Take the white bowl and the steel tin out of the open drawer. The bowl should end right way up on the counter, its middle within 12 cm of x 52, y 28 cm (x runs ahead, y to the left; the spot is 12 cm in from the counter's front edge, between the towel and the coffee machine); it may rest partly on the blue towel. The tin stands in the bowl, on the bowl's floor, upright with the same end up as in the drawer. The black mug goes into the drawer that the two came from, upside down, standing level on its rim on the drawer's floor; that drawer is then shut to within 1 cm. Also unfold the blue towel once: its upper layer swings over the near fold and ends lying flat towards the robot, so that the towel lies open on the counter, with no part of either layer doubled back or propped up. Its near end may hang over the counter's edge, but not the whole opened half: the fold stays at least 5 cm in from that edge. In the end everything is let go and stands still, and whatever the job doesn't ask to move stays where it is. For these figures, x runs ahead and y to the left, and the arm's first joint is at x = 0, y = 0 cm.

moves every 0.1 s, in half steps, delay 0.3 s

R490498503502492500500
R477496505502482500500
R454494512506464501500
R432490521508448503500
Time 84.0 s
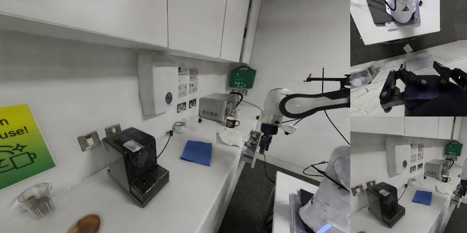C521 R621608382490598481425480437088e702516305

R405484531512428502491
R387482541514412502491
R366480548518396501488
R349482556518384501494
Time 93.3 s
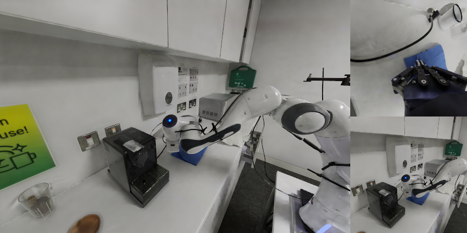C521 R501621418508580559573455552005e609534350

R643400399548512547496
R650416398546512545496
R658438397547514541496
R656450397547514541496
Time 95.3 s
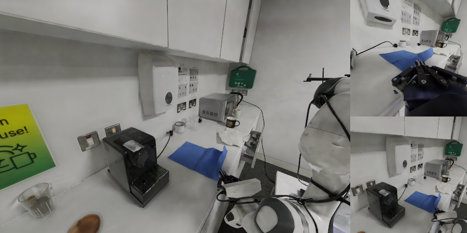C521 R558622366488506599599492512004e627516320

R507476495504506503496
R505482497
R502490500
R501492504
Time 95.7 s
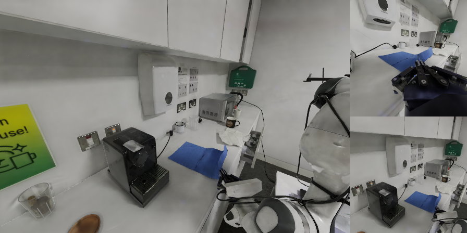C521 R559620366490504599599493510004e627516320

R501496504
R501496504
hold
hold
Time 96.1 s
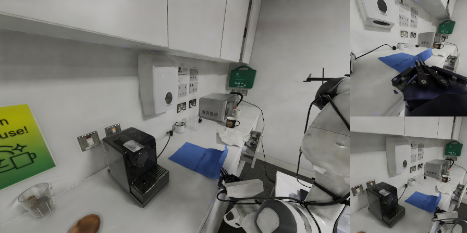C521 R559618365491503600599494509004e627516320

hold
hold
hold
hold
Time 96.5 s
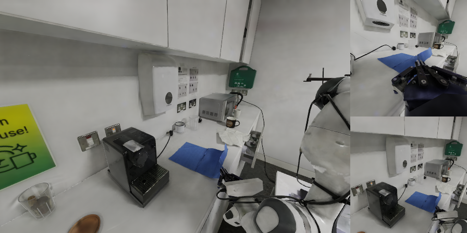C521 R559618366492503600599494508004e627516320

hold
R506502497500500500514
R509502493500500500514
R512498490498500500531
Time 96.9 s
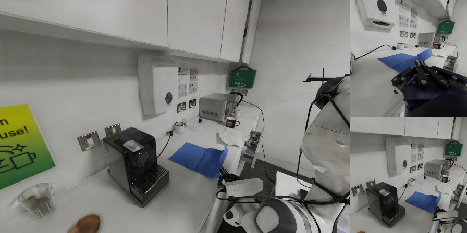C521 R559617366492503600599493508004e627516320

R514494486498500500521
R512472490494502503528
R509450491488506502521
R515436510483508506521
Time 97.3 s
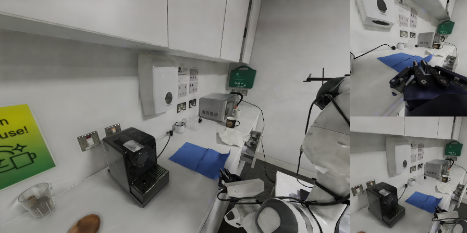C521 R560618365492503600599493508022e628515319

R522430527479510507512
R542448573479512509514
R559468613479516509506
R579488654481520509509
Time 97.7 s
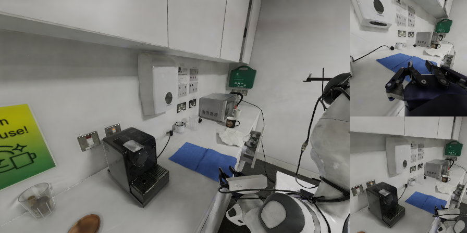C521 R562612364496508600600494505051e634512321

R590496678480520511505
R591496688482520512509
R592492691484520514506
R599490686484520514509
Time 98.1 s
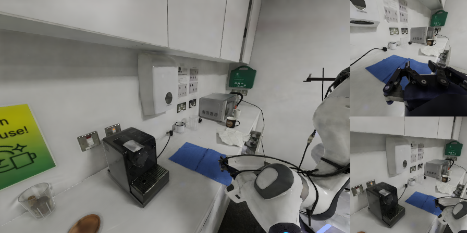C521 R570607380505518598600499495065e647507327

R604488678486520514505
R620490666488524512507
R631490658490526513500
R648490642492528511505
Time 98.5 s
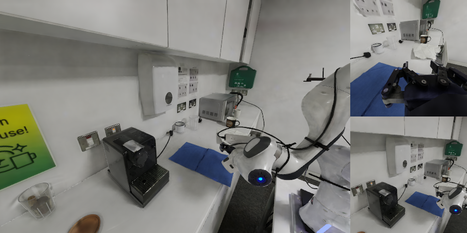C521 R585607408517528595598504481076e658504334

R659490631494530511500
R671494617495532509500
R679498608495532509500
R680512602491526509505
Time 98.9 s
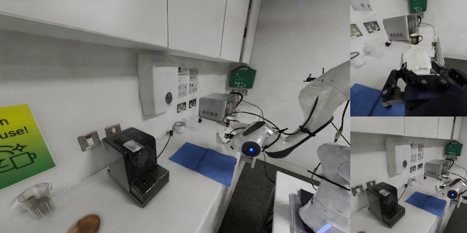C521 R603607430528534590594508467082e667504337

R680524598487520508505
R673542593479512509500
R667554588474506511500
R658568587468496510500
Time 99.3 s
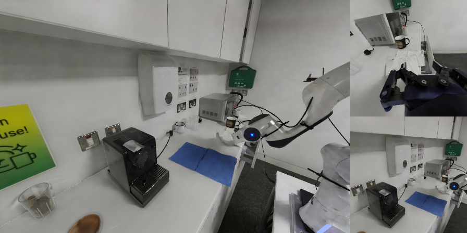C521 R633609448543542580585511449086e676504338

R651576590466490509500
R647584593463488507500
R646592595461486505500
R636596596464486501500
